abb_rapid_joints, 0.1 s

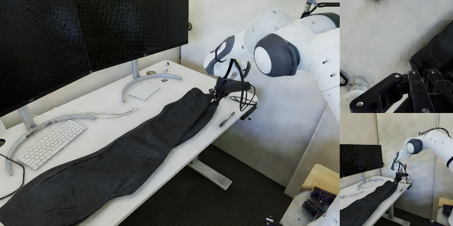R joints -15 49 -20 -90 37 144 -27, 632 -373 30, 20 1 -98, 43 90 10, 10. Camera 126 520 720, 54 -58 -61, -73 -68 0
MoveAbsJ [-14.8,49.4,-19.9,-89.8,36.6,143.5,-27.4], vmax, fine, tool0;
g_MoveTo 10.2;

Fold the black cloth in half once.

MoveAbsJ [-13.8,44.9,-19.2,-95.4,37.7,147.7,-30.9], vmax, fine, tool0;
g_MoveTo 0.0;
